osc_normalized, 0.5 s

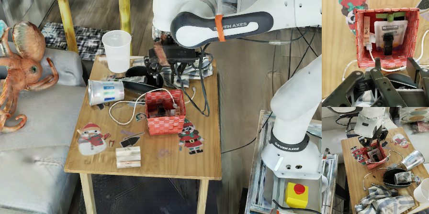R 433 83 178, 3 3 -100, 94 35 3, 44. Camera 173 1081 1066, 19 -69 -70, -96 -26 0

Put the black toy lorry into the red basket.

[-0.001, 0.005, -0.003, -0.005, 0.001, -0.003, -0.01]
